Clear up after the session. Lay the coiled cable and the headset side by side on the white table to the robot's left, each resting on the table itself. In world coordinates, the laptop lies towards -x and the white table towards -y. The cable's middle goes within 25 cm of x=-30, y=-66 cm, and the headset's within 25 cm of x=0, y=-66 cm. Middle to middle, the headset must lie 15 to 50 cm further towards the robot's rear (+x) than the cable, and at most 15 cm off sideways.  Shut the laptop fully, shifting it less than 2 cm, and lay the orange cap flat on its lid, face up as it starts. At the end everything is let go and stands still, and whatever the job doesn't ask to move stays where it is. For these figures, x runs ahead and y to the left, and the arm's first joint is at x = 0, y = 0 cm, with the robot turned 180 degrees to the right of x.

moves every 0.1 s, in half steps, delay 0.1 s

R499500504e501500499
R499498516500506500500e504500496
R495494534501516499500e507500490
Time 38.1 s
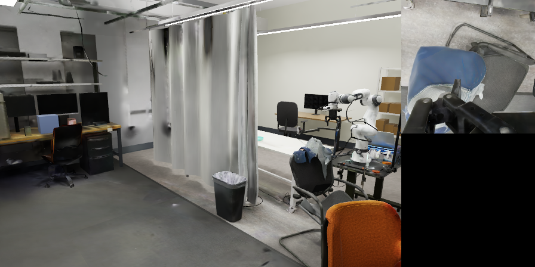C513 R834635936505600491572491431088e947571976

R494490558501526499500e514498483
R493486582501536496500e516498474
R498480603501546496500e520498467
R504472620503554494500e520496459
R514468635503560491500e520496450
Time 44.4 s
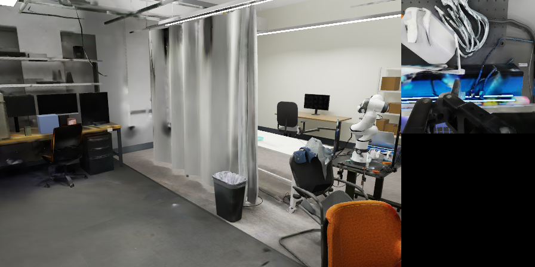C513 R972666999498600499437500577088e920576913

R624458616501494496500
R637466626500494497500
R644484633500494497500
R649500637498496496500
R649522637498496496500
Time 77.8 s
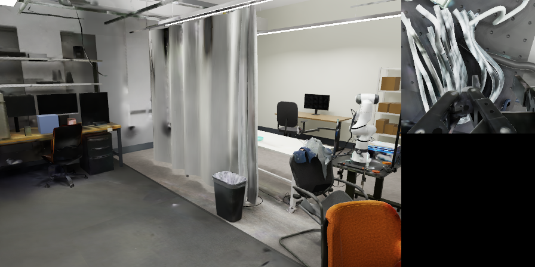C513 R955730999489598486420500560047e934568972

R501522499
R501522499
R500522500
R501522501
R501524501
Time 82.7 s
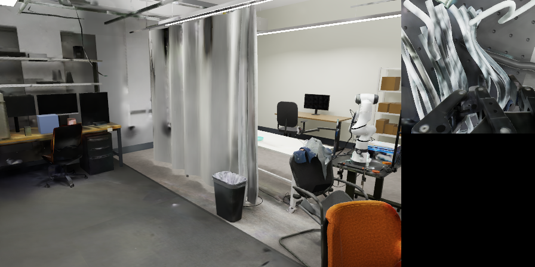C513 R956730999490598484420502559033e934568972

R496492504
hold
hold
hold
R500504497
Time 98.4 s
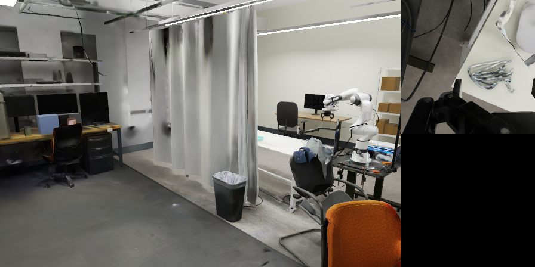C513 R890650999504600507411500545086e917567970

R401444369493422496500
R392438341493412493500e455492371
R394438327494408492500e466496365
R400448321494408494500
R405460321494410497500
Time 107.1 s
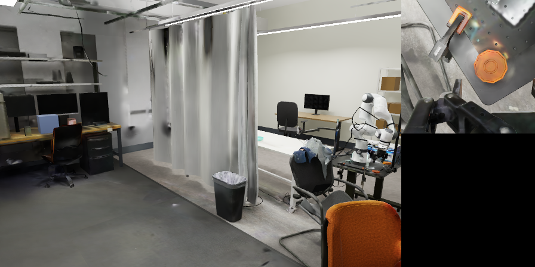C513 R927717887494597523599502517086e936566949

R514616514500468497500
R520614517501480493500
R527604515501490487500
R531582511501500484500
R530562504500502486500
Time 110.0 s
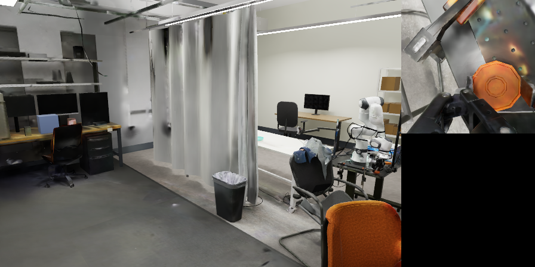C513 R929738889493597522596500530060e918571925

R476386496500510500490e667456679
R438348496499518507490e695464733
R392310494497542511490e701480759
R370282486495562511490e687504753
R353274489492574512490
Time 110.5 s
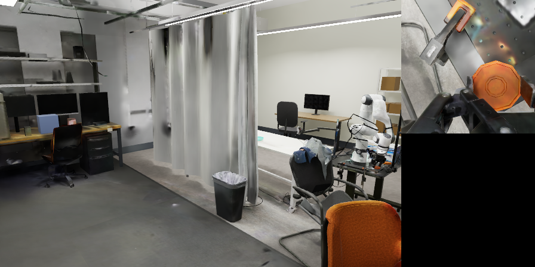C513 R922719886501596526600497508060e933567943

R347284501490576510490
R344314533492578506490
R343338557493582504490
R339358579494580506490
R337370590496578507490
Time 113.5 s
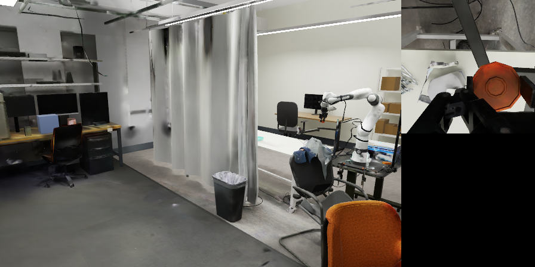C513 R862642999495600506416499446060e943567955

R671522625491548495490
R679528610490544493490
R685530599490542493490
R690536585488540492490
R693540576487540493490
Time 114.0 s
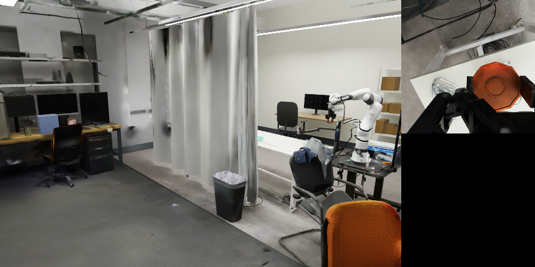C513 R897649999499600501403499477060e940567959

R694548561486540495490
R692554548486538497490
R690564532486536500490
R690570521484534502490
R690578504486532503490
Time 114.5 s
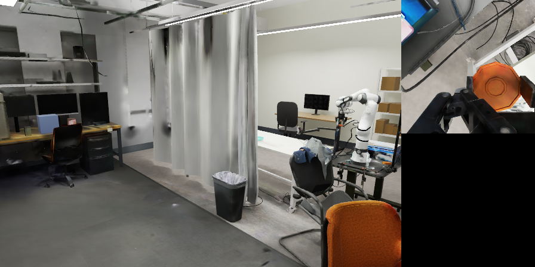C513 R933660999500600494400500502060e934567966

R689582496484532502490
R688586486486532500490
R689586482486532500490
R692588476486532500490
R693590469484530502490e465576655
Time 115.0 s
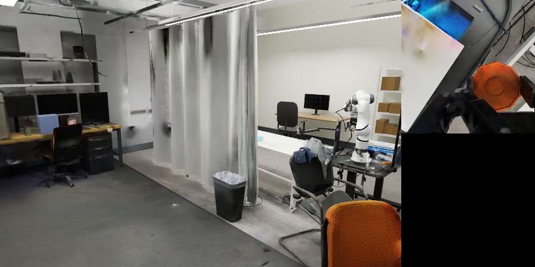C513 R973678999495599485404499529060e926571983

R691590456486526500490
R690588443487522502490
R671582434487520505490
R654578434490520507490
R605578454495512509490
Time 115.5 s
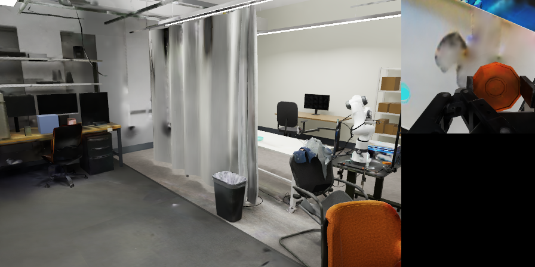C513 R999693999494598480410504544060e925582999

R565580476499506510490
R524568498500500508490
R505554513502498507490
R498534517503496506490
R498516517504498507490
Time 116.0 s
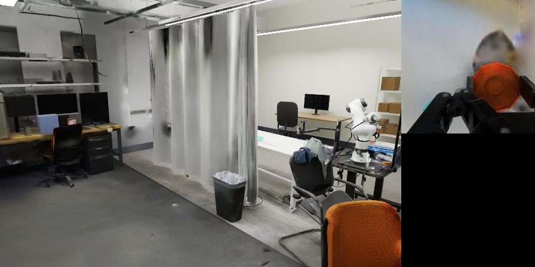C513 R999706999492597476413505548060e931590999

R499506513506498508490
R500502511506498508490
R499500510506500508490
R497502509506500508490
R497502506506500508490
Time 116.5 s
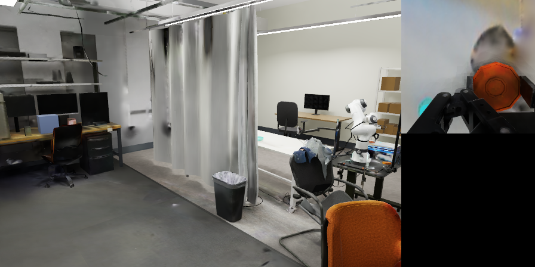C513 R999707999492597477412504548060e931591999

R494500503503500506490
R492500500
R489500500
R489500500
R490500499
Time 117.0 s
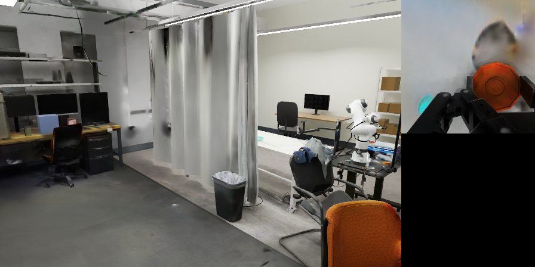C513 R999707999491597479412502548060e933592999

R491500497
R494500497
R496500496
R497500497
R498500496
R498500496500500500521
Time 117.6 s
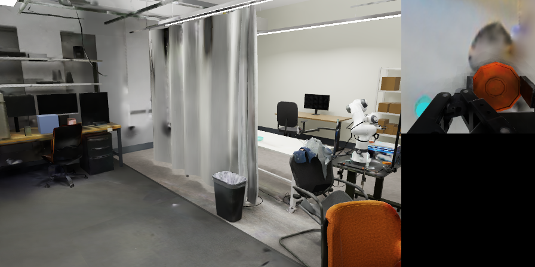C513 R999707999490597479412501548060e933591999

R498500496500500500521
R498500496500500500521
R500500497500500500519
R503496500500500500510
R506494503
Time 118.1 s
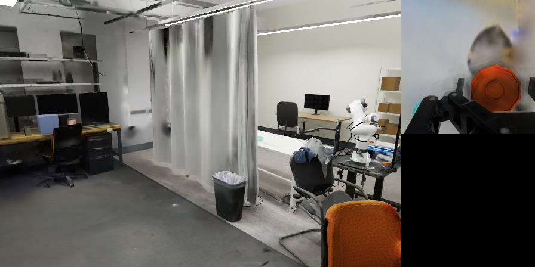C513 R999707999489597478412501548081e933591999

R506494503
R506496503
R504498501
R506498500
R504498501
R504498501
R504468501
R503436500
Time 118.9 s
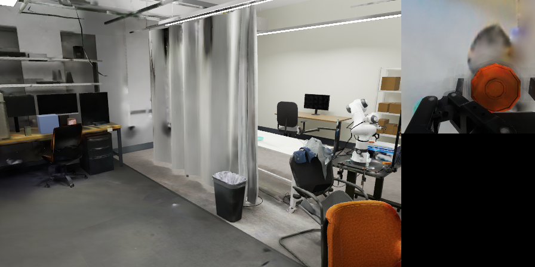C513 R999707999489597479412500548081e933590999

R501394499
R498362496
R494358497
R491368497
R489416497
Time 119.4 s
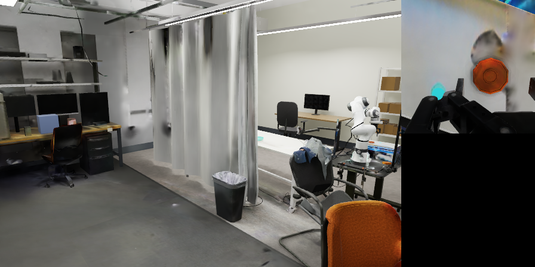C513 R999684999488597480412499547081e933585999

R490458496
R493490496496502496500
R494504494493502496500
R494506494493502496500
R496506496496502496500
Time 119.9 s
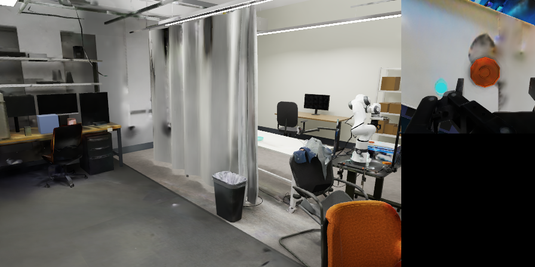C513 R999679999488597480412499547081e933582999

R498504496
R503504497
R504502498
R506502500
R504502501
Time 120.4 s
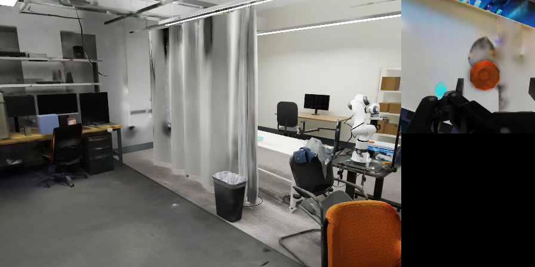C513 R999679999489597478412501548081e932582999

R503500503
R503502503
R502502504
R502500504
R500500503
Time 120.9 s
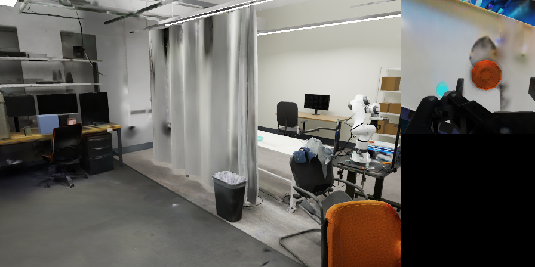C513 R999679999490597479412501548081e932582999

hold
hold
hold
hold
hold
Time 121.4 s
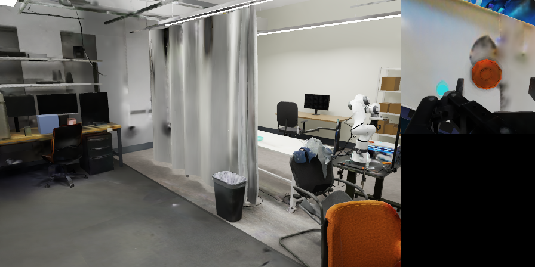C513 R999679999490597479412501548081e931582999

hold
hold
hold
hold
hold
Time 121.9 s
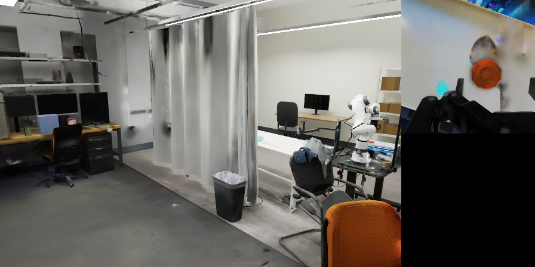C513 R999679999490597479412501548081e931582999

hold
hold
hold
hold
hold
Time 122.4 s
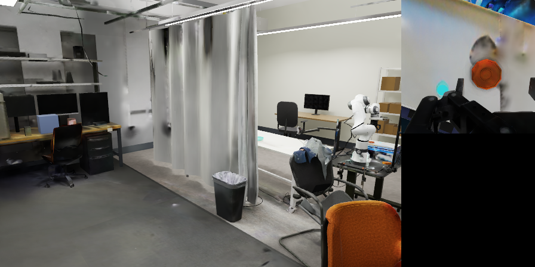C513 R999679999490597479412501548081e931582999

done
